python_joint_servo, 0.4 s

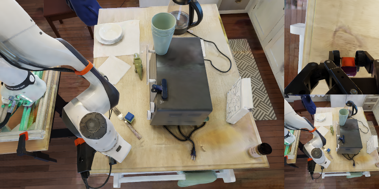R joints -16 24 -23 -124 16 145 -57, 436 -355 45, -1 -1 -100, -13 99 -1, 53. Camera 562 -500 832, 1 45 -89, 100 -8 -2
arm.servo_j([-0.273, 0.427, -0.396, -2.168, 0.284, 2.533, -0.994])
arm.gripper.move(0.053)

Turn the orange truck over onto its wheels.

arm.servo_j([-0.311, 0.425, -0.385, -2.264, 0.331, 2.631, -1.073])
arm.gripper.move(0.014)
